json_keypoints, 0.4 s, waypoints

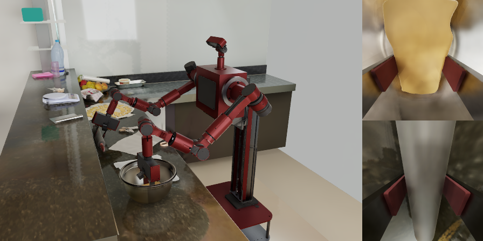R 751 -274 32, 47 -2 -88, 88 -2 47, 49. L 637 451 41, -1 0 -100, 10 -99 0, 61. Base. Head 4 42. Camera 987 1682 831, -36 -87 -34, -92 38 0
{"right": {"points": [694.7, -271.5, 138.2, 720.4, -273.1, 16.0, 781.7, -274.3, 48.6]}, "left": {"points": [637.6, 451.4, 160.9, 641.2, 410.8, 40.9, 632.7, 491.8, 40.9]}, "base": [0.0, 0.0, 0.000], "head": [0.069, 0.733]}

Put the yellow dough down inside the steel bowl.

{"right": {"points": [692.9, -271.9, 133.8, 736.6, -273.9, 21.3, 760.3, -274.4, 33.7]}, "left": {"points": [637.3, 451.8, 141.7, 640.6, 412.2, 21.7, 632.3, 491.4, 21.8]}}
